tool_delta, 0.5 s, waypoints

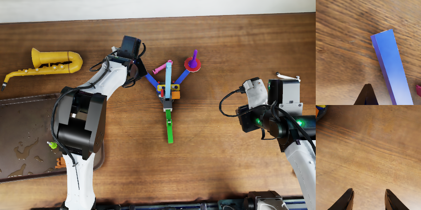R 251 717 257, -16 87 47, 95 0 31, 32. L -84 867 459, 10 92 39, 89 -26 37, 0. Camera 890, 0 93 36, 100 0 0

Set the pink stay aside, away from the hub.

R500500500500500500499 L523532450486505540534
